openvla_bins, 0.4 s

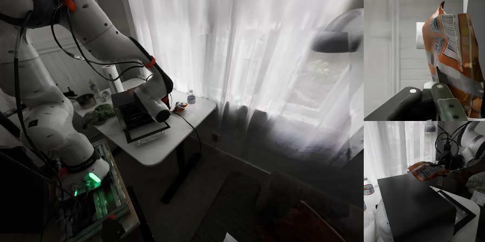R -245 -182 862, -49 -48 73, 11 80 59, 24. Camera 657, -7 -78 -62

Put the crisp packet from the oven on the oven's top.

108 107 160 119 131 125 68
